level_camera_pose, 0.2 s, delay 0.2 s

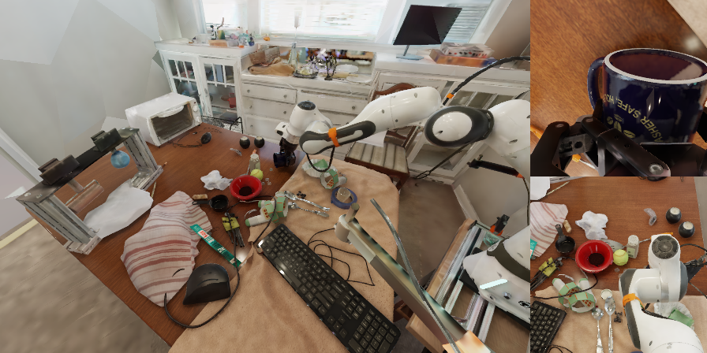R 96 629 814, -19 95 23, 27 28 -92, 83. Camera 677, 0 68 74, 100 0 0
R524657453481595523527528408083

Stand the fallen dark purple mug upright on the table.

R524653452471595513561529426065
